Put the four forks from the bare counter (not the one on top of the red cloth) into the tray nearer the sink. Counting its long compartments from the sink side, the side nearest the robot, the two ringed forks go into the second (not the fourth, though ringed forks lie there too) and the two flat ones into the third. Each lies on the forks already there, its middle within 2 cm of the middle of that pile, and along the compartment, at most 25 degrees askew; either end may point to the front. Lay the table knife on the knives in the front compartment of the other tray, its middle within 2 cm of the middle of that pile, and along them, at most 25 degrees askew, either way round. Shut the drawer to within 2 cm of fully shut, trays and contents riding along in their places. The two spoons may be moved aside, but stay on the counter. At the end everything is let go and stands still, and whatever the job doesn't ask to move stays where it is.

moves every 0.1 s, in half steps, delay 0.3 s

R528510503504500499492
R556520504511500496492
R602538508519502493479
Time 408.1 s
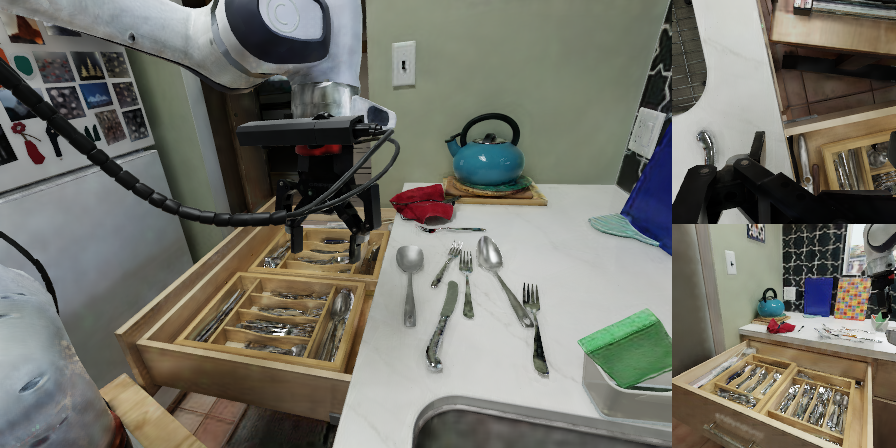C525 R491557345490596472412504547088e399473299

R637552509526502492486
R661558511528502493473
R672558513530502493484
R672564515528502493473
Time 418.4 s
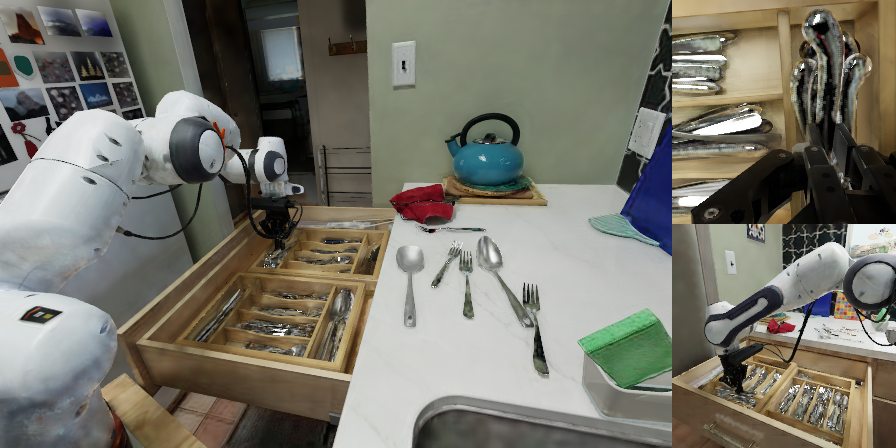C525 R444628487495598483406501533016e423522387

R493504515
R494504513504500501514
R494504509504500503510
R497502506502500502510
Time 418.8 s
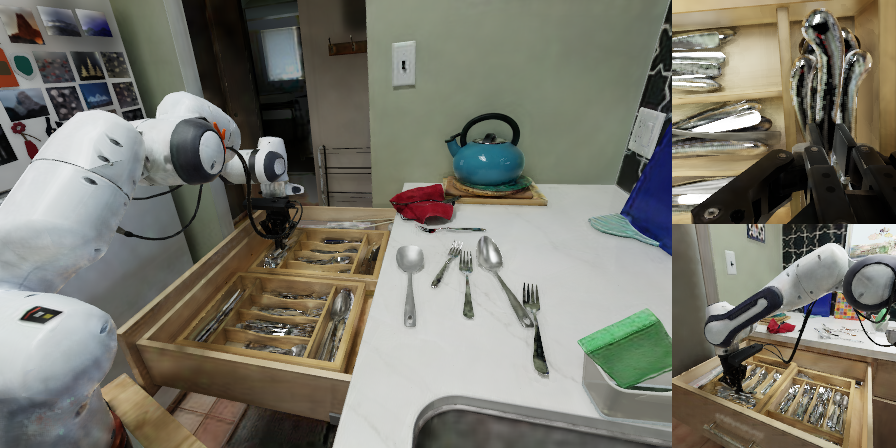C525 R444628488495599484406501533016e423522387

hold
hold
hold
hold
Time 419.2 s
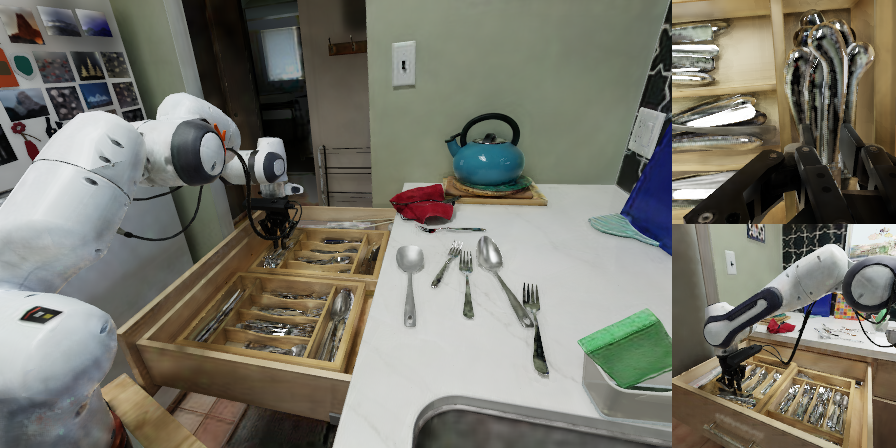C525 R444628489495599485406500533025e423523387

hold
hold
hold
R500468498500502500500
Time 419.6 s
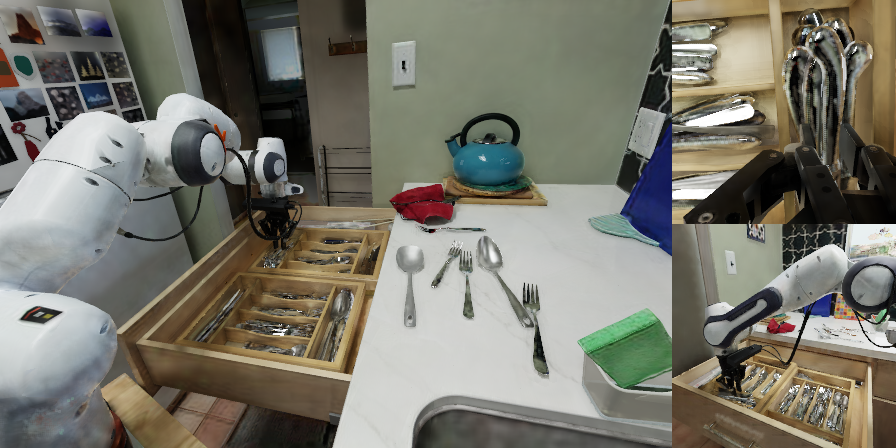C525 R443628489494599485406500534025e423523387

R500438498500504498500
R512388490499510494500
R522348478497516491500
R553332457496524487500
R582336440497530485500
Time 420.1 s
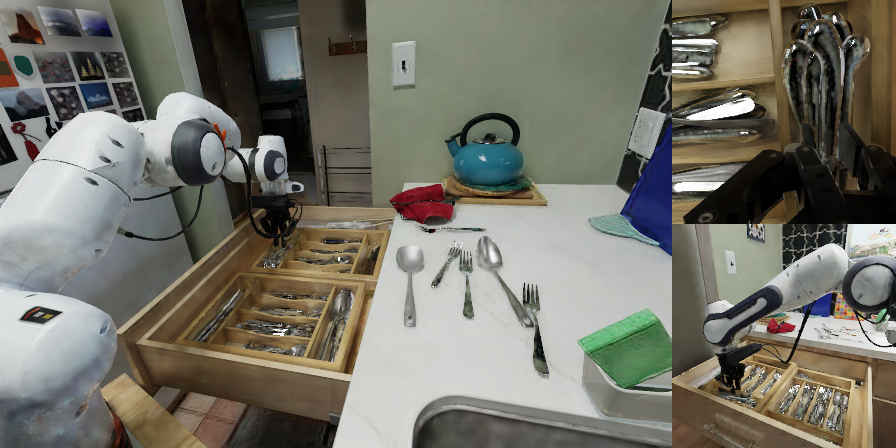C525 R444624491495599487406500535025e423521386

R612360423495536481500
R628384409496538479500
R636402401496540479500
R635410396496542479500
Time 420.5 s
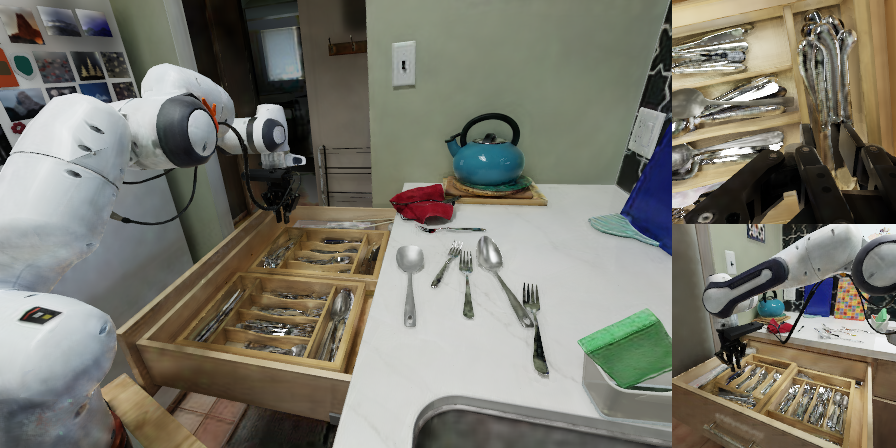C525 R454600489498599490412503548025e424512381

R635416394498544477500
R633420394498546477500
R635430394500548476500
R639438397502550476500
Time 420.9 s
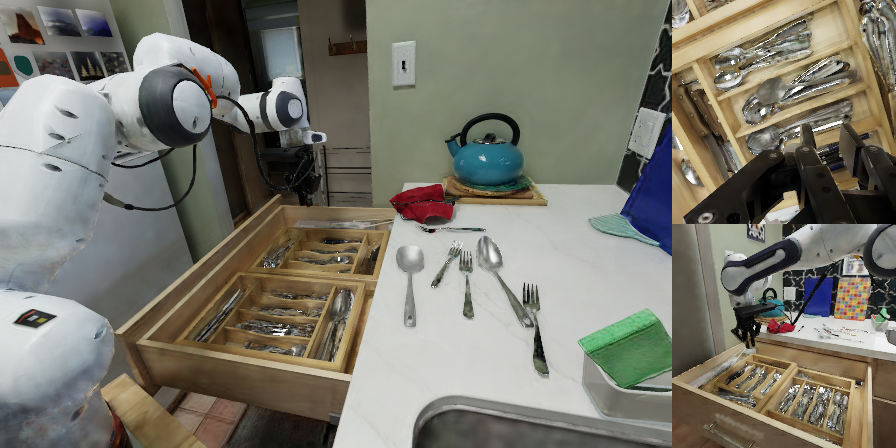C525 R476586480505599491425510565025e427504375

R643452398506552477500
R646462400509552475500
R648476401511552474500
R648486401511554474500
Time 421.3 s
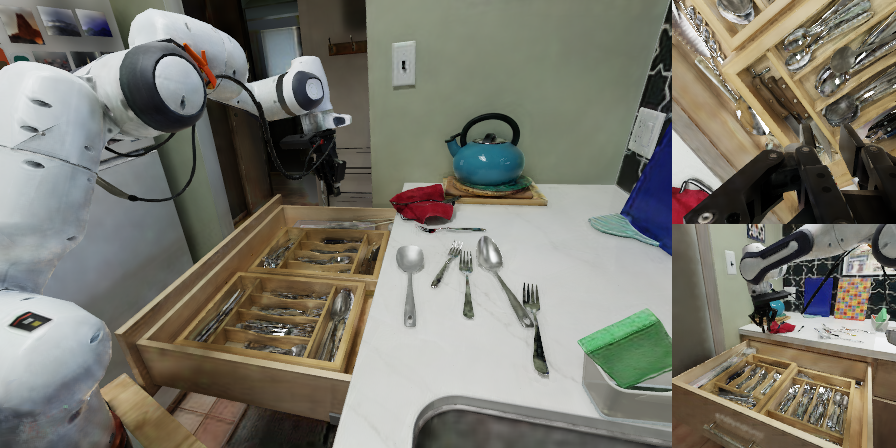C525 R499576468514599491445515582025e431499370

R648494403515554474500
R648498403515554474500
R648500403517554475500
R647502405519554475500
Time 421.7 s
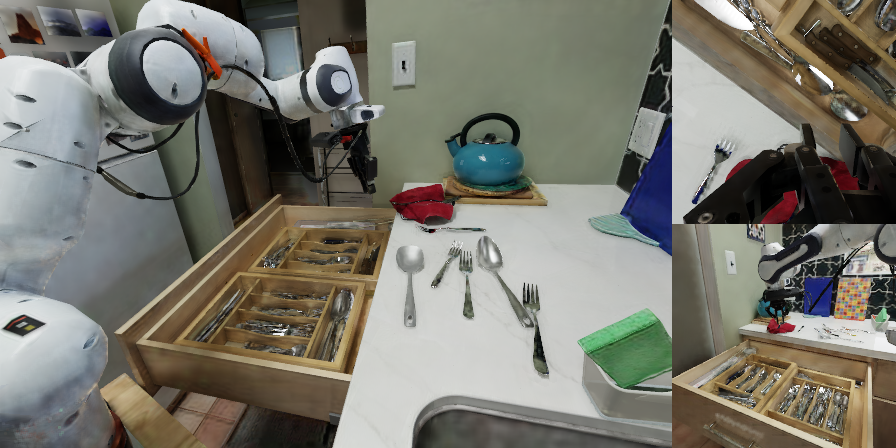C525 R524573456524597493472514595025e435497366

R643520416518548477500
R638540425516544479500
R607566446511530486500
R580582464506520491500
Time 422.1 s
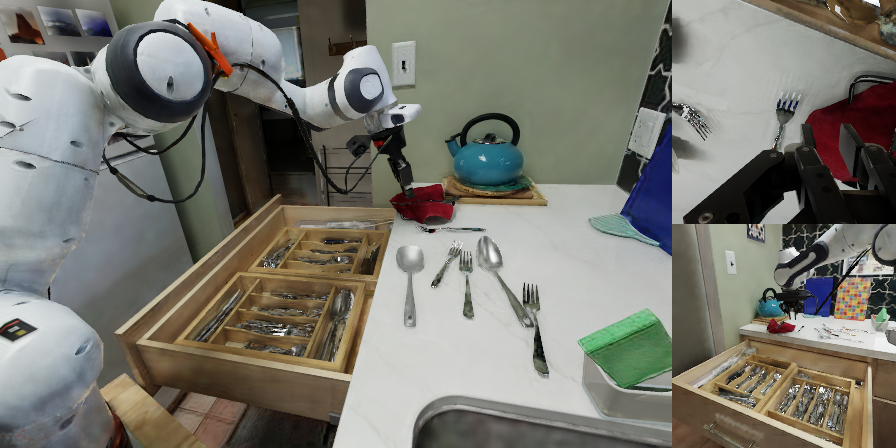C525 R547573443533594495500505600025e440498364

R544562484503510494500
R521534494503506496500
R508506499
R504490499
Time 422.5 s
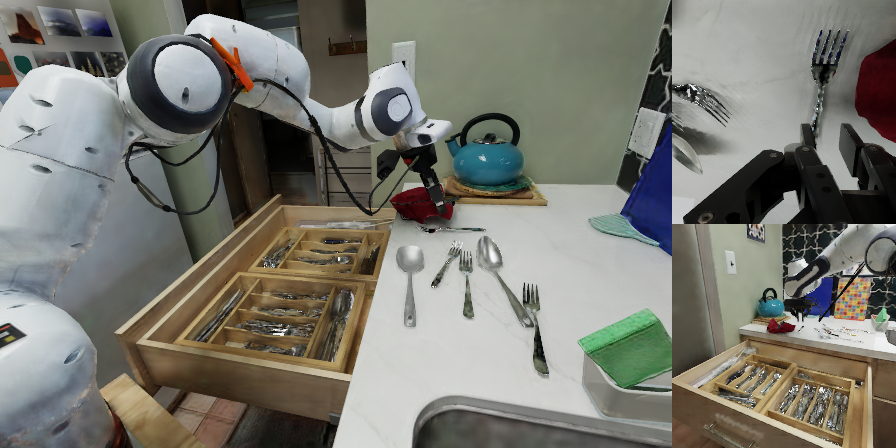C525 R561584436537593494513501599025e445502364

R504486499
R505488497
R503492494
R499496494
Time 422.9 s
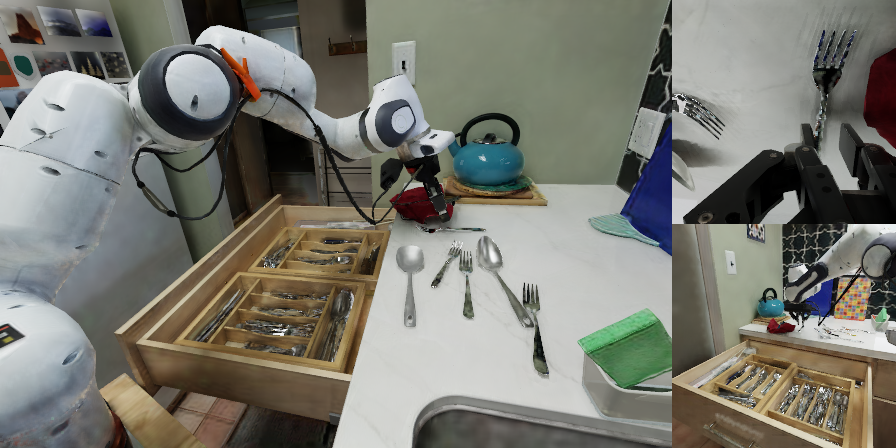C525 R562586437538592495513500599025e446504365

R497498495
R494500497
R494500499
R494502499
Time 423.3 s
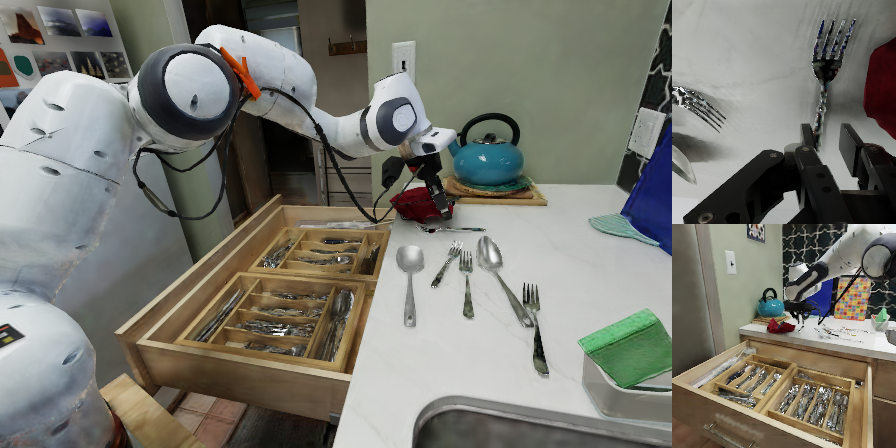C525 R563585436539592495514499599025e446504365

R496502497
R497502495
R497502495
R497502495
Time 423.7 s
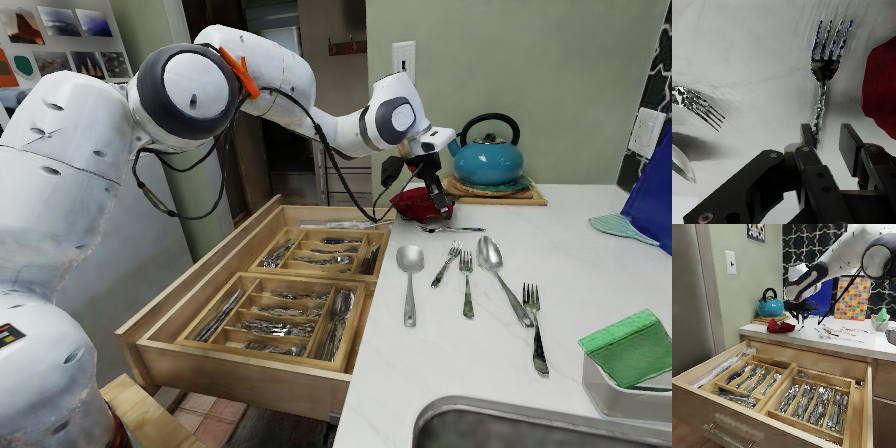C525 R563584437539592495514499599025e446504365

R496500497
hold
hold
hold
hold
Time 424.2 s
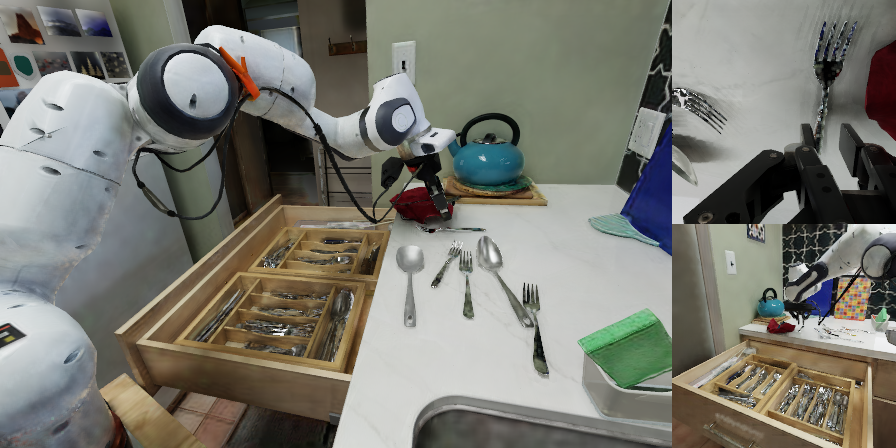C525 R563585436538592495514500599025e446504365

hold
hold
hold
hold
R524512502501498508500
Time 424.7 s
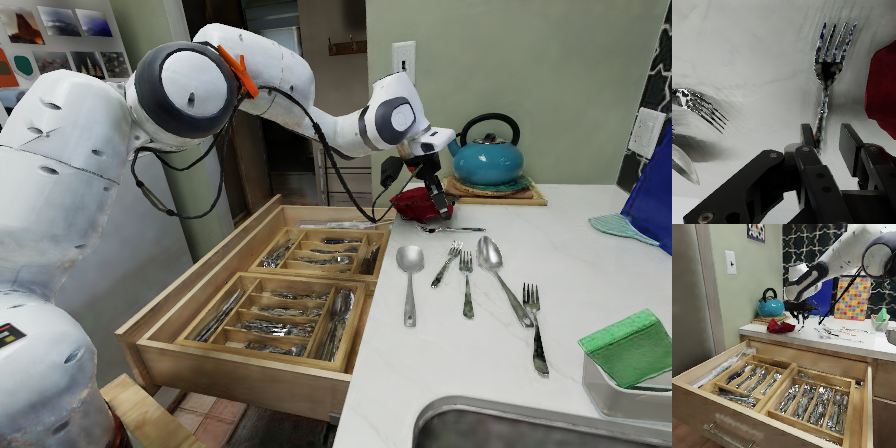C525 R562585436538592495514500599025e446504365

R546522502501496516500
R555538502501494516500
R562554505499494514500
R552560507499494508500
R536558513497496506500
R523540516497496504500
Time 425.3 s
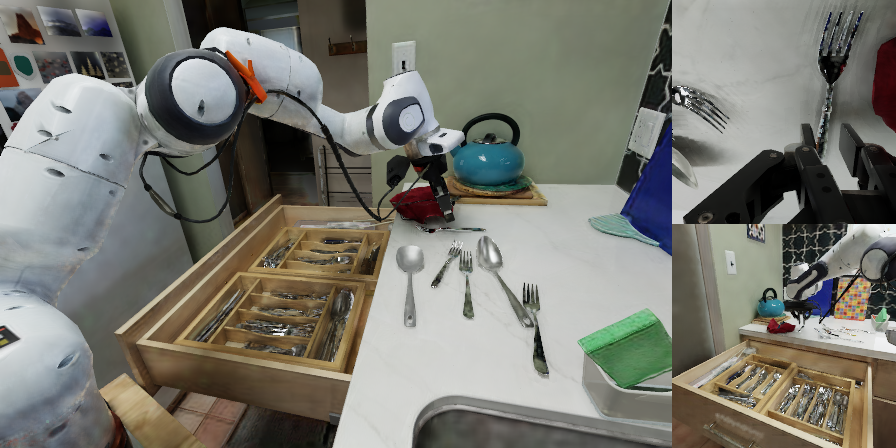C525 R566587434533594496515499599025e449507365

R517522517499494504500
R516510515
R514504511
R515504509499496504475
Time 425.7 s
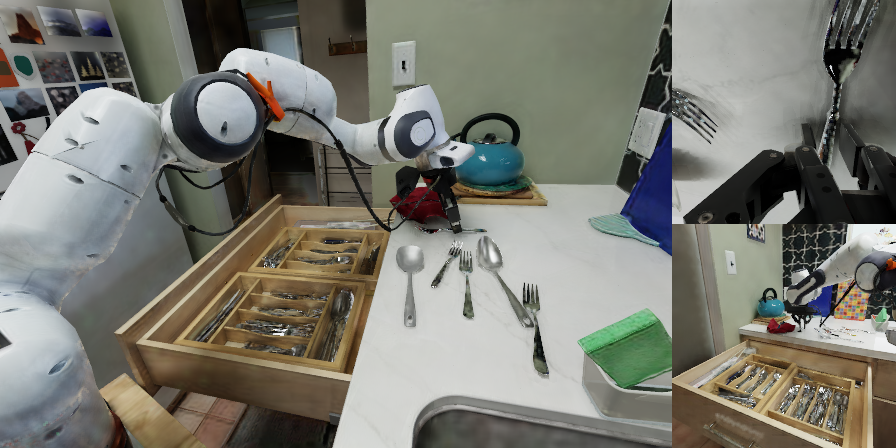C525 R569594435532595495514500599025e453512366

R513508506499496504475
R515504507500496502478
R514498511502498500488
R508496512502498500491
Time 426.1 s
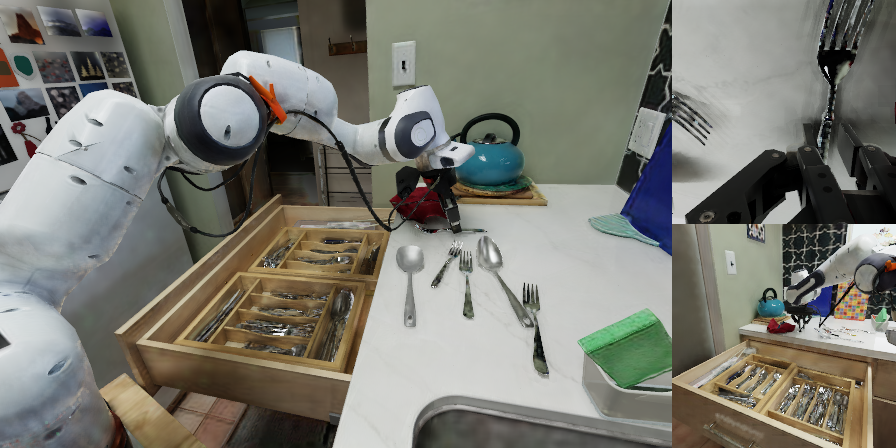C525 R569595435530595495514500599013e454513366

R504496511500498500492
R502496511500498500492
R501496508
R499496504
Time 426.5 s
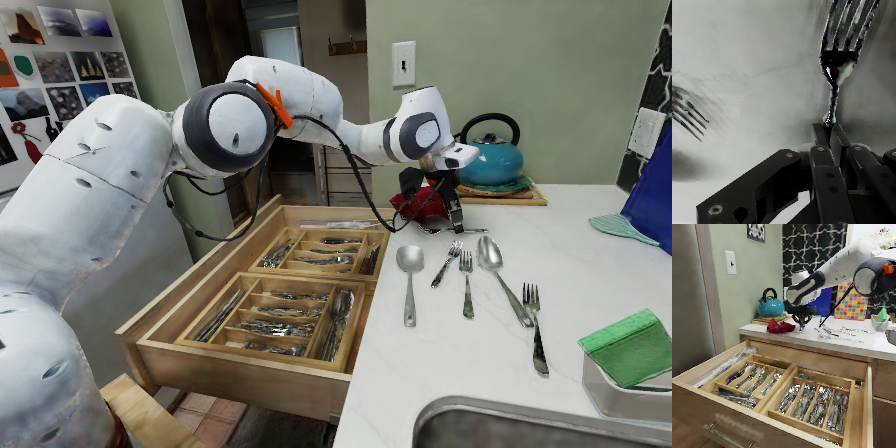C525 R571595435530595496513500599009e456515366

hold
hold
R498476498
R498454498
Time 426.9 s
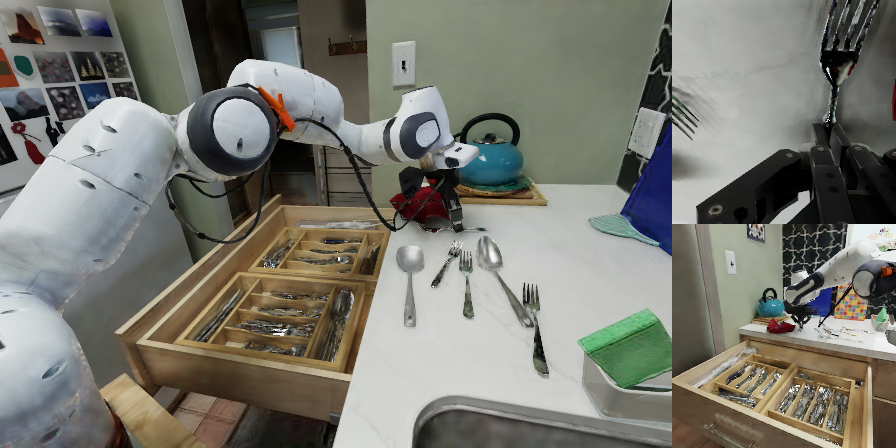C525 R571595436530595496512500599009e456516367

R500434498
R498420498
R497436495
R497454495
R495474493
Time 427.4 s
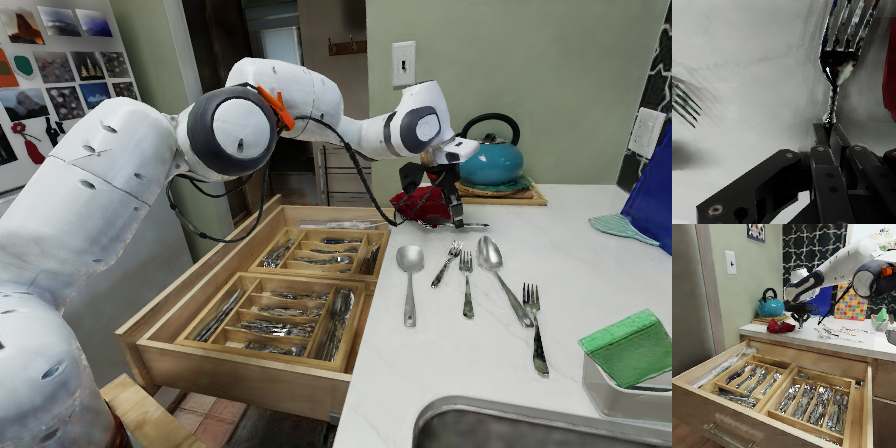C525 R571590437530595496512500599009e456516366

R495486493
R495488493
R495488493
R495488493
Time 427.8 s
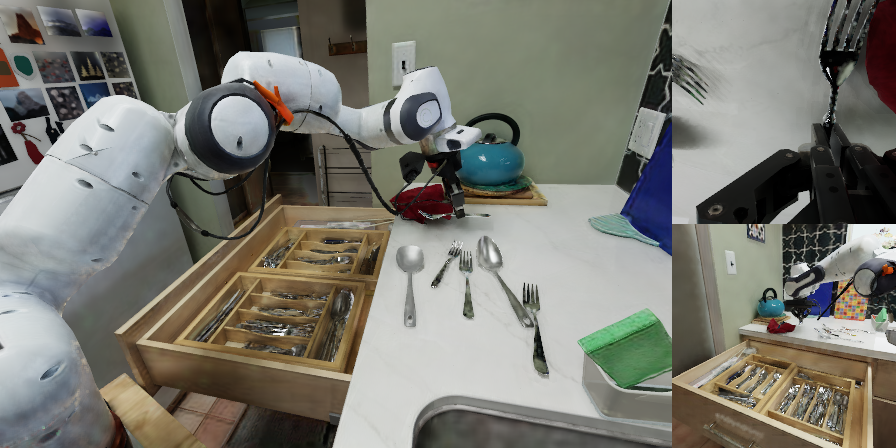C525 R572585437530595496512500599009e456515366

R495488493
R495492493
R495496493
R495502493
R497504495
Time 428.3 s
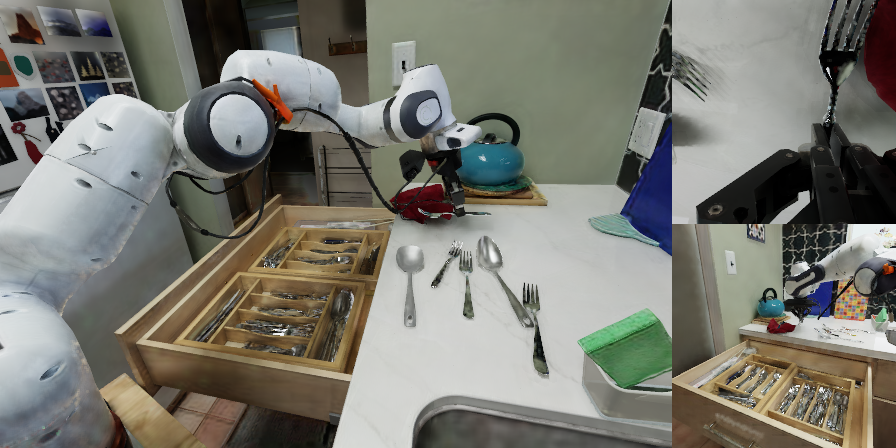C525 R572584437530595497512500599009e456515366

R498504500
hold
hold
R501498504
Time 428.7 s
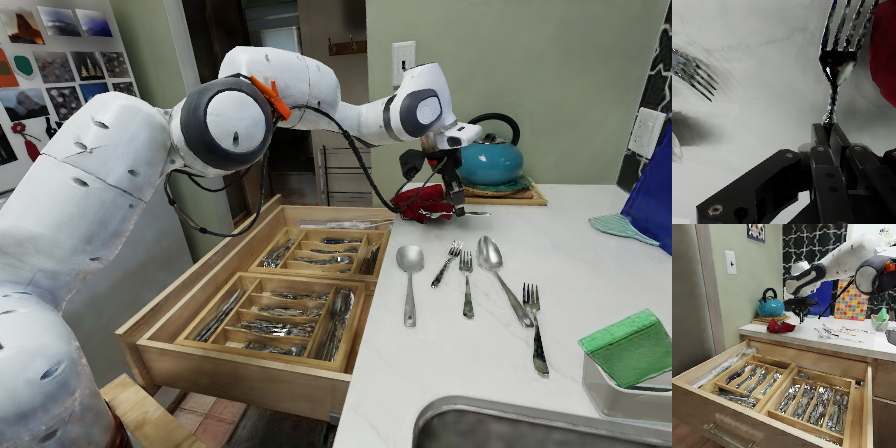C525 R571584436529595496512500599009e456514365

hold
hold
hold
hold
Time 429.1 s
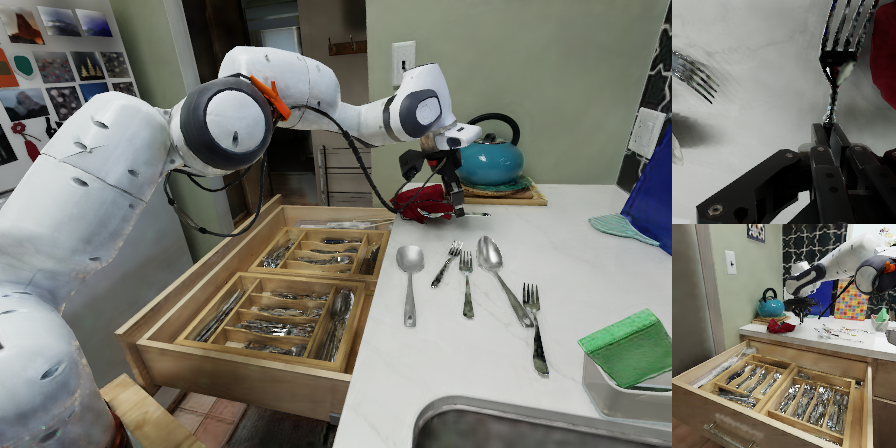C525 R571584436529596496512500599009e456514365

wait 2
R479490494496484501492
R452482487491466506492
R411470478486440512492
R375460469483422517492
R352464463482410521492
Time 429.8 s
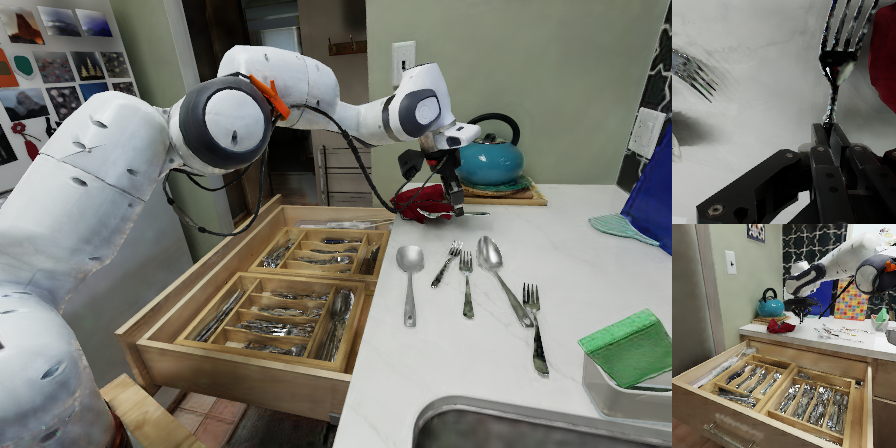C525 R569583436529596496506502600009e454510364

R339470457484404523492
R336484454486400524492
R336498450486398522492
R341510449490398521492
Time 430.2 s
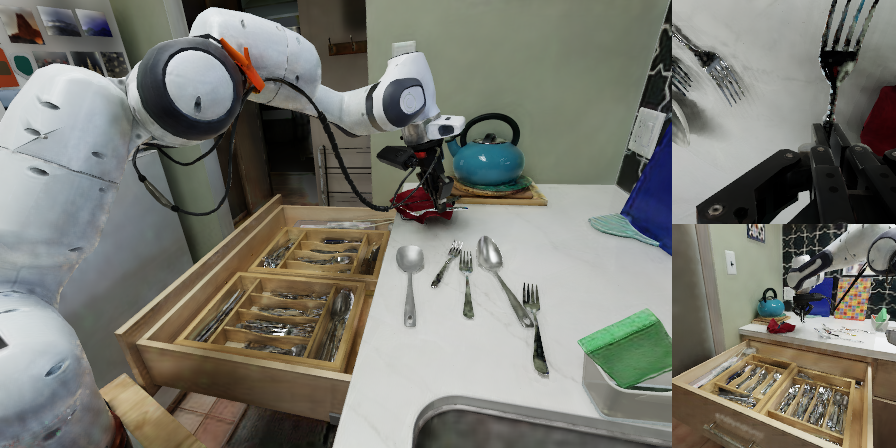C525 R553578433522598498464510593009e446498358

R346518450492398519492
R350522451497398518492
R354522451499400518492
R354520453503400517492
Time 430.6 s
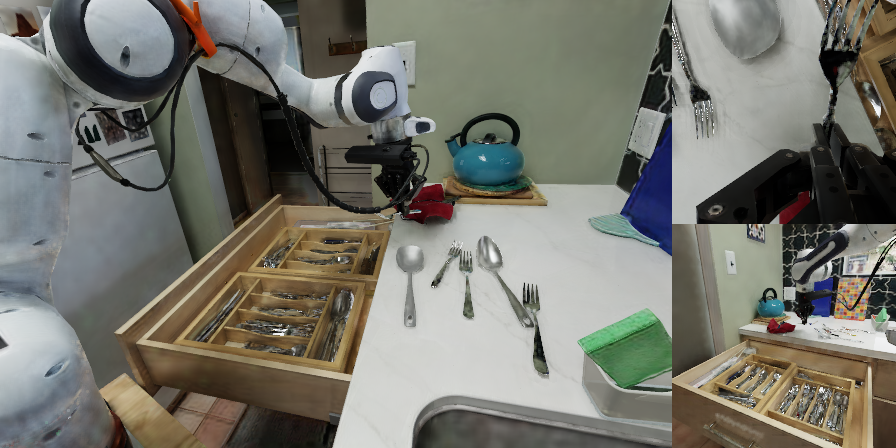C525 R529578428510599498421509560009e436486348

R357518458507400518492
R357516458511400518492
R361516461513402517492
R363514461516402515492
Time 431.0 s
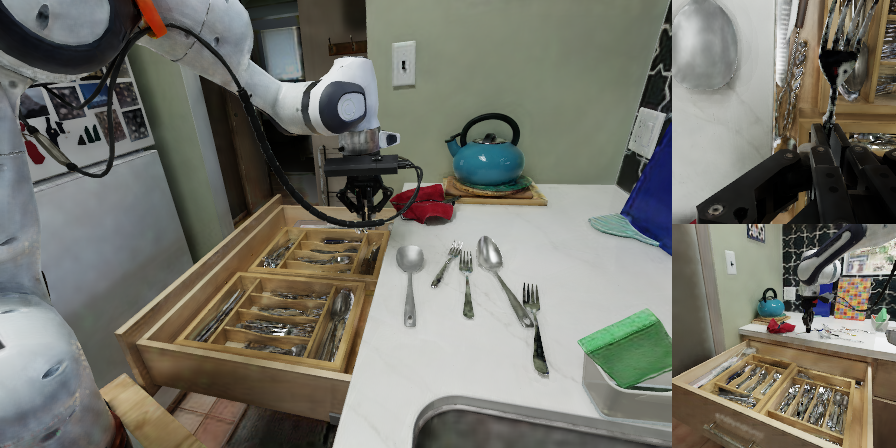C525 R506583422501600498401501511009e428479339

R364514463518402515492
R364516465522402514492
R366518468524404514492
R367536472526406513492
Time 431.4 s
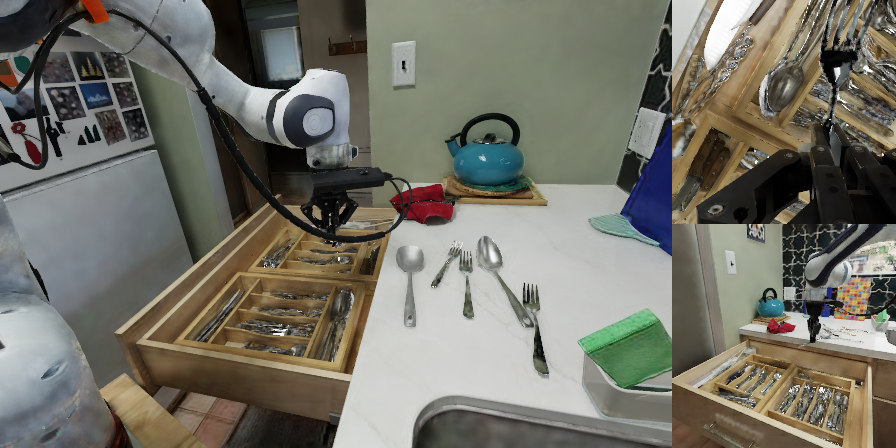C525 R484587415491600500409491459008e420474330

R369552474528408513492
R384584479526418511492
R402608482525430509492
R435628490519452506492
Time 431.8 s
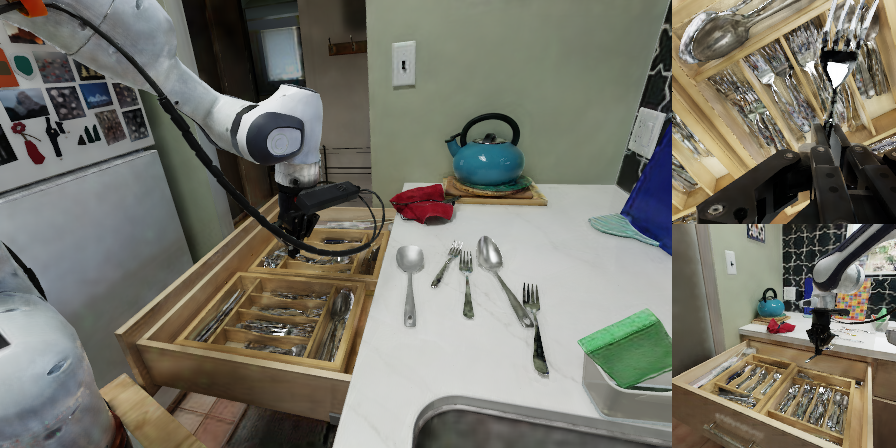C525 R463593410481598502443490419008e413472324

R462642499516468503492
R488642510510484502492
R503640519506492501492
R512612524
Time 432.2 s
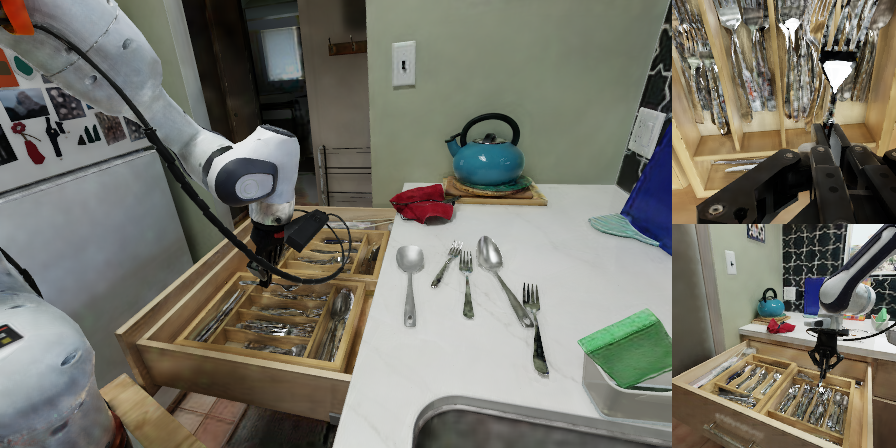C525 R449610405476597505471497404008e413473326

R513584527
R515560531
R514546537
R513530539
